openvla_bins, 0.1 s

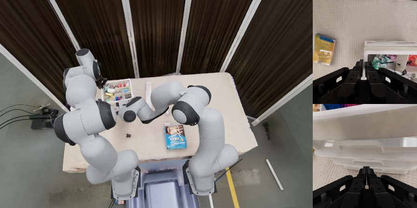R -254 55 1259, -32 -4 95, 93 -17 31, 1. L -390 -121 1197, 1 48 88, 98 -17 8, 5. Camera 1226, -2 -48 -88

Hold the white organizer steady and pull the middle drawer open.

126 128 128 128 128 128 1 128 128 128 128 128 128 0
